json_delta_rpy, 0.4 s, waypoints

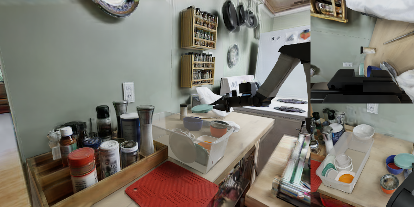R 439 -2 120, 95 26 -18, -14 -17 -98, 10. Camera 23 757 312, 74 -64 -21, -65 -76 -2

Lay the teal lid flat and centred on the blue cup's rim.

{"arm": {"position": {"x": 14.7, "y": 31.2, "z": -36.5}, "rotation": {"roll": 0.0, "pitch": -0.2, "yaw": 3.1}, "grip": 0.00}}
